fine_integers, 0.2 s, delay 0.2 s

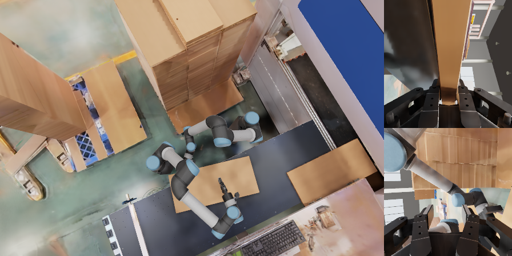R 341 -30 309, -94 4 -33, 33 0 -94, 44. L 180 -285 10, 72 -70 0, -1 -1 100, 18. Camera 196 -194 1941, -18 8 -98, 42 91 0
34094,-2961,30876,-14629,-14247,9945,4439,18036,-28546,962,14822,6195,6322,1757

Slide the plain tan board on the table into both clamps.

33624,-2942,31111,-14499,-14388,9921,4460,17989,-28836,1183,14775,6200,6295,19
